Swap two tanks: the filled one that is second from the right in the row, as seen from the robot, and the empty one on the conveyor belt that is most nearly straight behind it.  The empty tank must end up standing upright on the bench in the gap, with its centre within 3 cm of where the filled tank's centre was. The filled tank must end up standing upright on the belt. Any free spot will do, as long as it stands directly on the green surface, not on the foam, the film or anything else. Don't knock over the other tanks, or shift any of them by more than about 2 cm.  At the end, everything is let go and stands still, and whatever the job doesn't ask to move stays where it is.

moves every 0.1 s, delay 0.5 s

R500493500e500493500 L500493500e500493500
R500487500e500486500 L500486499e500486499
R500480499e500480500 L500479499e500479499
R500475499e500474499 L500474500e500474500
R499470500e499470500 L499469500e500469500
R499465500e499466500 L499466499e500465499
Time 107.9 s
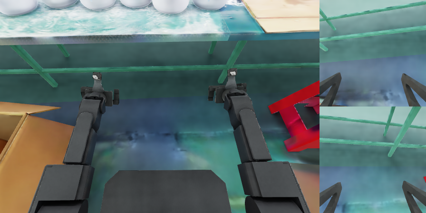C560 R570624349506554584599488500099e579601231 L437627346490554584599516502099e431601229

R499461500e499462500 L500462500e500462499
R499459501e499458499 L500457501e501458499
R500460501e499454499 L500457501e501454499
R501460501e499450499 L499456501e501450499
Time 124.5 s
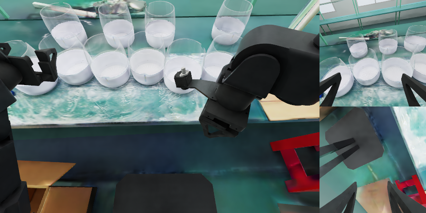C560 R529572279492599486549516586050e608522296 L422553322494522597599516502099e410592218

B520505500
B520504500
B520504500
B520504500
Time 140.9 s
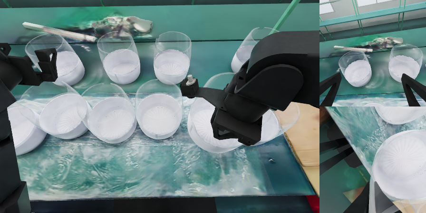C560 R531565272493599485547517587007e608502295 L422553322494522597599516502099e410592218

R503476551500508502494e509481483
R504484547499507502494e505481487
R508488549499509501494
R509492551499508501494
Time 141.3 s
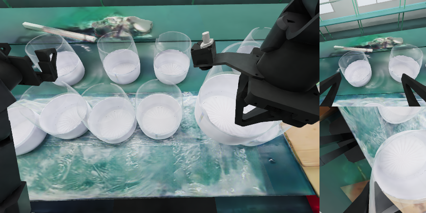C560 R534547276494599486543515589007e612488289 L422553322494522597599516502099e410592218

R508496551499507501494
R508497552499508502494e497491499
R510498551499508502494e494487499
R512495550500508500494
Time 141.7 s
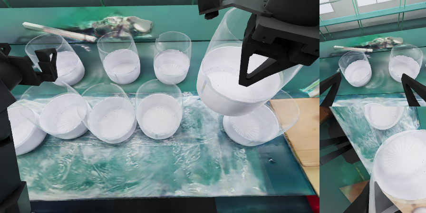C560 R535541289493599486543516589007e615483284 L422553322494522597599516502099e410592218

R509491552500507501494
R509492552501506502494
R508496552501506501494e486489507
R508497550500506501494e482486509
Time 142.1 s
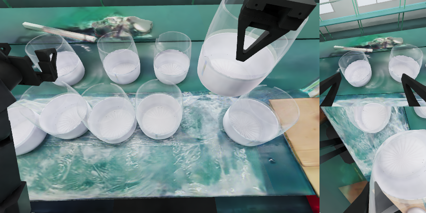C560 R538542301493599485543516589007e616483284 L422553322494522597599516502099e410592218

R510493550500506500494
R509489551502506502494
R509492552502507502494
R509497550501506502494e477492513
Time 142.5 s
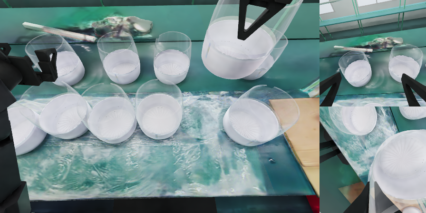C560 R542542318493599485544517588007e613481285 L422553322494522597599516502099e410592218

R508497549501505502494e474489514
R510499548501506500494
R511500550503507501494
R511506547503507502494
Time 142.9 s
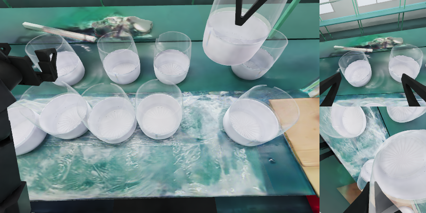C560 R545542331493599484545517587007e607480289 L422553322494522597599516502099e410592218

R510515539502506501494e478508515
R508519535502505501494e478508515
R508518532502505500494
R507522527502506500494
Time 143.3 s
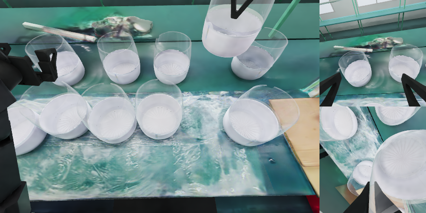C560 R547546345493598484545518588007e600481294 L422553322494522597599516502099e410592218

R508525523503505500494
R508525520503505500494
R506525517502505500494
R505526515502504499494
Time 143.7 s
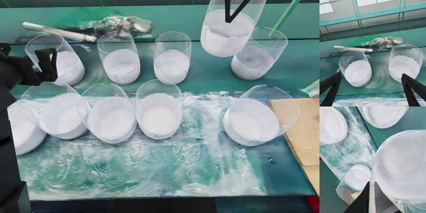C560 R549556353492598482545519587007e594486300 L422553322494522597599516502099e410592218

R504525514503504500494
R505526513503504500494
R506525513502503500494
R507517514502504499494e496517504
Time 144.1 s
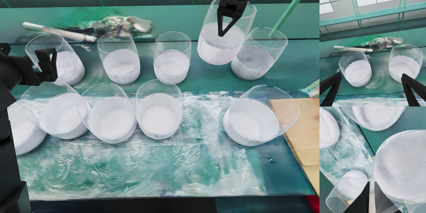C560 R550570356492598482546519586007e591494303 L422553322494522597599516502099e410592218

R506513515503504499494e497516503
R503508516503505501494
R504505517503505501494
R505500516503504500494
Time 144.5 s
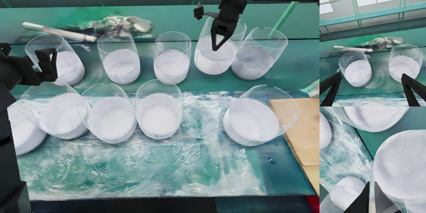C560 R549584356491598482546520587007e589502306 L422553322494522597599516502099e410592218

R504499515503504500494
R504499515504503500494
R503500515504503499494
R504499513502503499494
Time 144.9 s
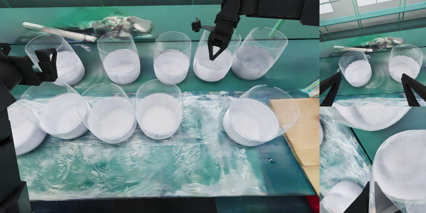C560 R550593356492598482546520586007e589508307 L422553322494522597599516502099e410592218

R504497513502503500494
R504499514503504500494
R505502512502504499494
R505503511502503499494
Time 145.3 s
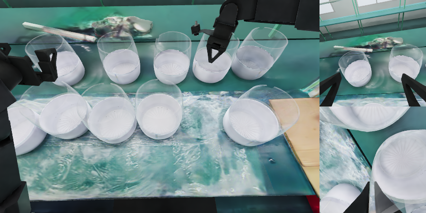C560 R550596356492598483546519587007e588510307 L422553322494522597599516502099e410592218

R505503510501503499494e498507501
R506502509501504499494e500506500
R505502508501504500494
R506502507501504500494
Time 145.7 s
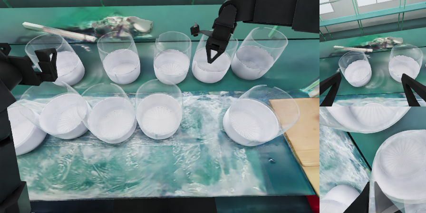C560 R550596357492598484546518587007e587511307 L422553322494522597599516502099e410592218

R507502506501504500494
R507501506500503499494
R506501505
R506501506500503500494
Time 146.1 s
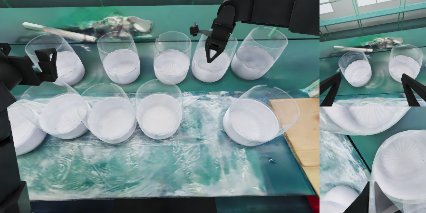C560 R549597358492598484546518587007e587513307 L422553322494522597599516502099e410592218

R505501505500503499494
R505501503
R504501502
R503501501
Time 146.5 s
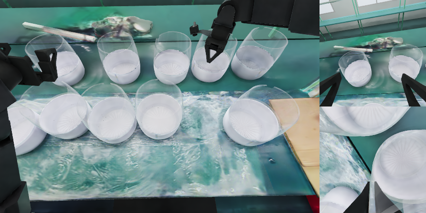C560 R549597359492598485546517587007e587513307 L422553322494522597599516502099e410592218

R503501501
R503501500
R502501499
R502501499
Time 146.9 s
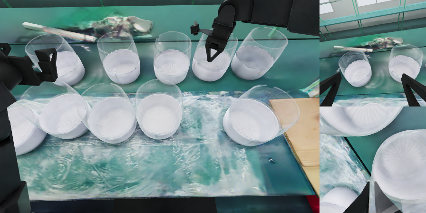C560 R550597360492599485548517586007e586513308 L422553322494522597599516502099e410592218

R501501499500500500522
R500500499500500500522
R500500499500500500518
R497506494
